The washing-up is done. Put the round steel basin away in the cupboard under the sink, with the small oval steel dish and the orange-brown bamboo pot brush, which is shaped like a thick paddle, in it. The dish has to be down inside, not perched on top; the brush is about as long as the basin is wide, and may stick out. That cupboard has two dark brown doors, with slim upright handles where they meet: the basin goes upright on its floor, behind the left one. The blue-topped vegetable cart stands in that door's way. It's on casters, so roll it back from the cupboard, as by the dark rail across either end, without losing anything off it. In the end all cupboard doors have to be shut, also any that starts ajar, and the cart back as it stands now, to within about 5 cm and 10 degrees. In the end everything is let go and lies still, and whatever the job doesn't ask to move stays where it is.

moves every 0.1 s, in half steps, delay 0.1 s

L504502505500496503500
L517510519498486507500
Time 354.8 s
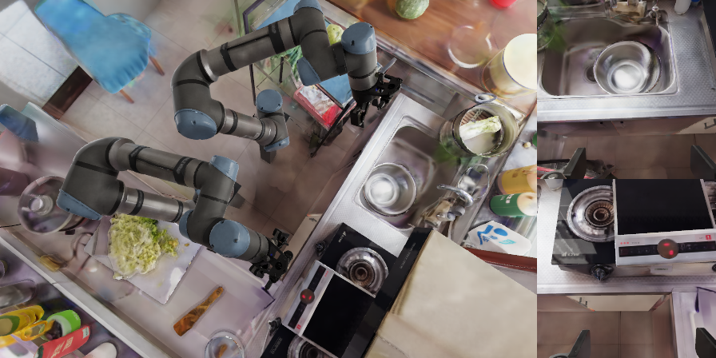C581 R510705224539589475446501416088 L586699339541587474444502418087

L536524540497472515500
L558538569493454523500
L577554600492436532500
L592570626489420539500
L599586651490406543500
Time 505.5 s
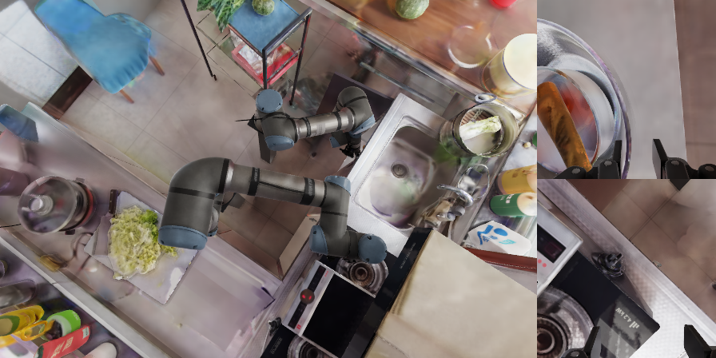C581 R569746235500600500480500598073 L655934368528593476427537558029

L414380539502478522500
L402370543502474526500
L394360546502472529500
L414390536500478523500
L411386536501478524500
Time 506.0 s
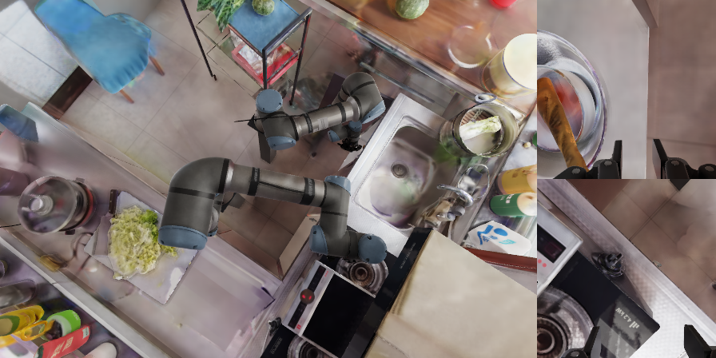C581 R569746235500600500480500598073 L643918374520596479418528550029

L408382538501476524500
L399370543501474527500
L390360544502472529500
L414390536503478523500
L415388538503478523500
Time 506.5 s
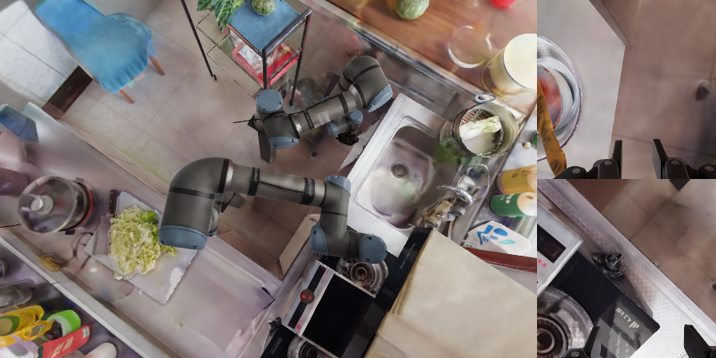C581 R569746235500600500480500598073 L627898380508598482409515538029

L418384541503478523500
L421370551504476522475
L424358562503476520475
L438350573505476516475
L452346582507478512490
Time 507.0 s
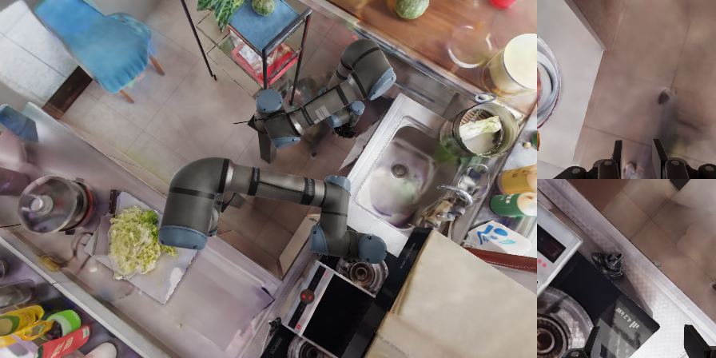C581 R569746235500600500480500598073 L617881387500599484404505528024

L471344593509480508485
L484382573509486505500
L493380579510488503500
L502378584511488501500
L506364596510488500496
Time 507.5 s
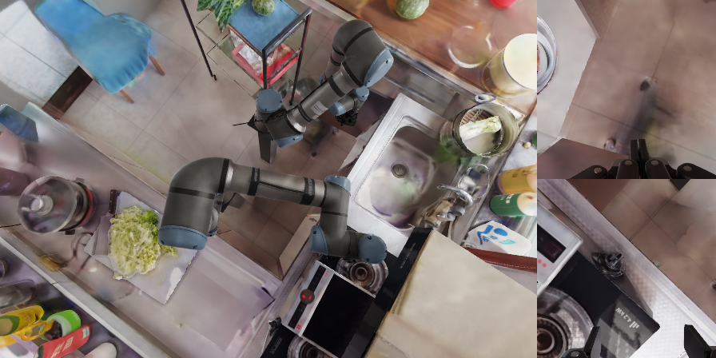C581 R569746235500600500480500598073 L613859400497599488402499519004

L510352604512488499514
L508384582509490498500
L508380585510490500500
L510376588512490499500
L512362600512488499494
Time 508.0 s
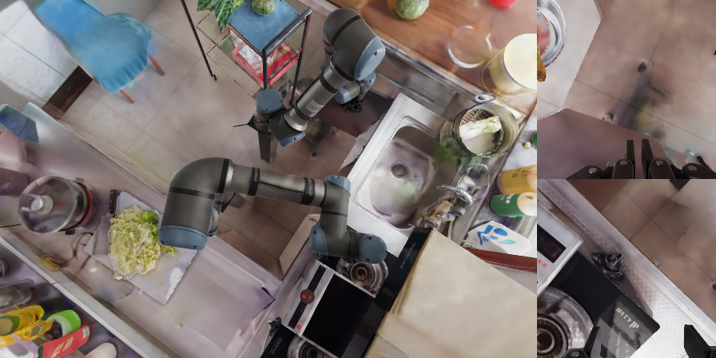C581 R569746235500600500480500598073 L614840413498600493401499513018

L512350607513488497486
L509382584509490498486
L509378587509490498486
L507414561507494499494
L506438544504496499500
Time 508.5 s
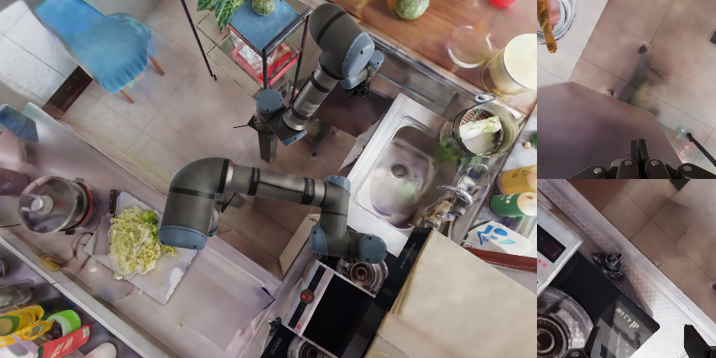C581 R569746235500600500480500598073 L615823426499600498400499508004

L502464526
L501480514
L501490507
L501494504
L502496503
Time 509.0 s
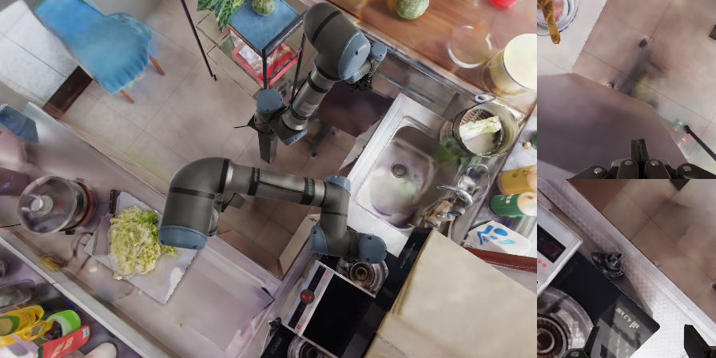C581 R569746235500600500480500598073 L616817430499600499400500506004

hold
hold
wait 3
L503496508
L508490517
L512486526
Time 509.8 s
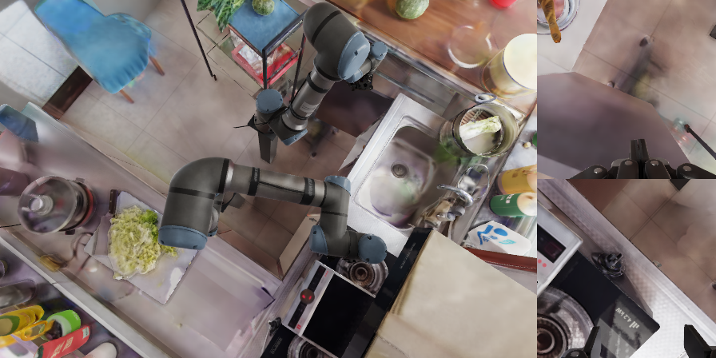C581 R569746235500600500480500598073 L616816431500600499400500506004

L516482533
L519480538
L518482539
L519486541
L520490542
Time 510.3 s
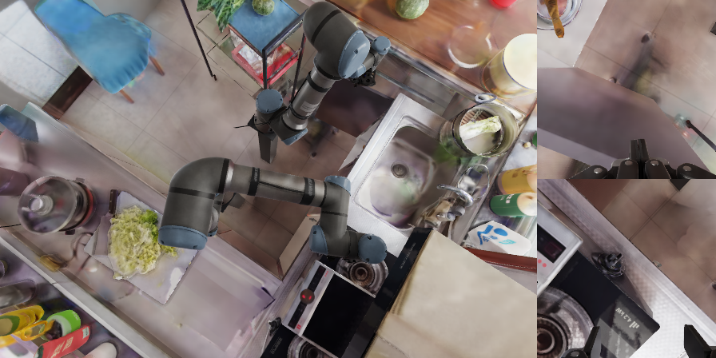C581 R569746235500600500480500598073 L619813435500600500400500506004

L520494542
L521496544
L521498544
L521500544
L521502544
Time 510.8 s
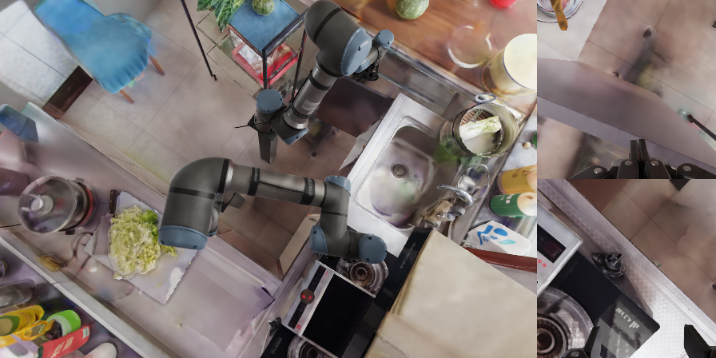C581 R569746235500600500480500598073 L622812442500600500400500506004

L520504542
L519512541
L518520537
L517528535
L514526527
